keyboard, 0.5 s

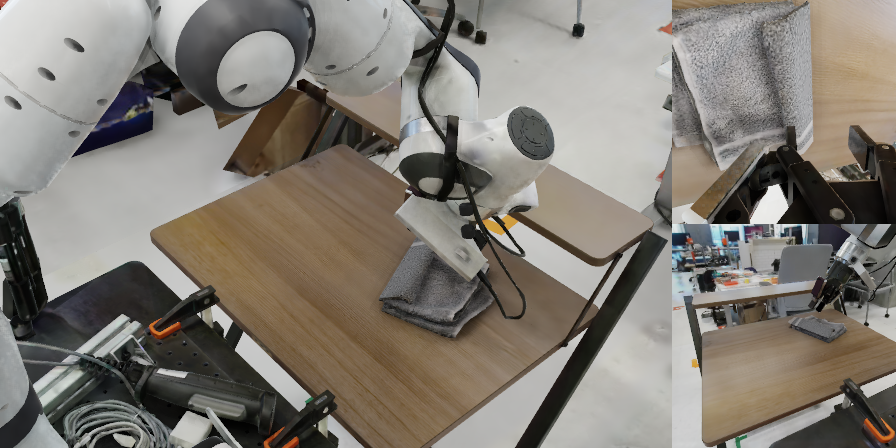R 144 794 974, -26 84 47, -77 -48 43, 49. Camera 895, 0 62 78, 100 0 0

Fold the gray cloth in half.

-
